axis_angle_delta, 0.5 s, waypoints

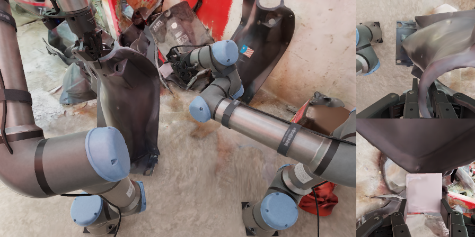R 522 66 415, 49 59 -64, 33 55 77, 49. L 393 302 531, -16 -11 -98, 99 -7 -15, 17. Camera -134 40 980, 57 -2 -82, 1 -100 3

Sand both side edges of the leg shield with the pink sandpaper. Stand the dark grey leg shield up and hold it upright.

right position: 0.2 1.1 -0.8; rotation: 0.36 -0.79 0.49 5.3; gripper: 3.8
left position: 0.0 0.0 0.0; gripper: 0.0
